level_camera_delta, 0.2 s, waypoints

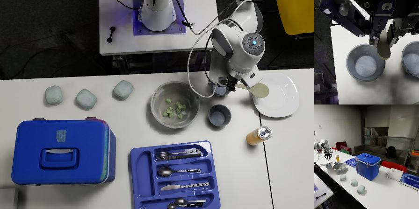R 287 1089 410, 1 100 1, -13 1 -99, 19. Camera 1248, -1 96 28, 100 1 0

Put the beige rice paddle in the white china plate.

R546508500499501501481
